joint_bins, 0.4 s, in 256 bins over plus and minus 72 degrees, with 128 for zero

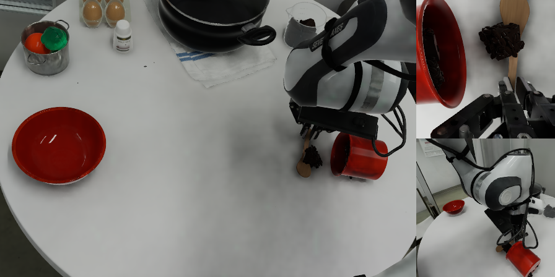R joints -27 67 7 -92 -17 159 12, 588 -201 21, -1 1 -100, 33 94 1, 9. Camera 1 197 862, 55 -18 -81, -10 -98 15

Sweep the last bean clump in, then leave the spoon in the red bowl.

127 129 128 129 128 128 128 1
